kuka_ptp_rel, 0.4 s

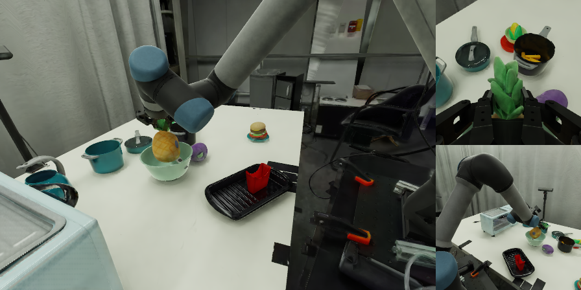R joints -174 -53 101 -172 -120 37, 717 84 169, 53 -45 -72, -65 -76 0, 32. Camera 187 495 421, 53 -71 -46, -81 -59 -4

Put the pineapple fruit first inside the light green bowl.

PTP_REL {A1 0.00, A2 2.03, A3 0.25, A4 -2.28, A5 0.00, A6 0.00}
GRIP(0.2)
